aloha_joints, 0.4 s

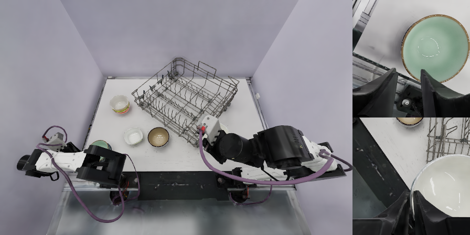R joints 89 67 100 -84 26 23, 65 -97 352, 46 57 -69, 82 -57 8, 4. L joints 84 65 50 -64 35 44, 95 473 132, 59 9 -80, 50 -82 28, 30. Camera -111 10 853, 51 0 -86, 0 -100 0
[1.473, 1.134, 0.867, -1.114, 0.618, 0.775, 0.35, 1.557, 1.161, 1.742, -1.463, 0.462, 0.401, 0.04]

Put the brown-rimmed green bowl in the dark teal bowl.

[1.471, 1.132, 0.863, -1.126, 0.623, 0.767, 0.35, 1.557, 1.161, 1.742, -1.463, 0.462, 0.401, 0.00]
